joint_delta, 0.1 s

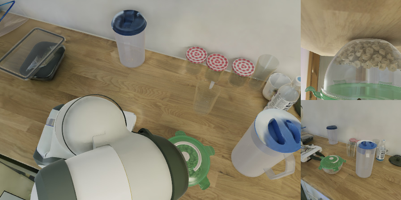R joints 13 31 35 -120 -62 60 26, 400 99 92, 9 -99 -6, 100 9 -1, 33. Camera 144 13 806, 51 19 -84, 35 -94 0

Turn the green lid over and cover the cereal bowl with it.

R501500500499497501500522
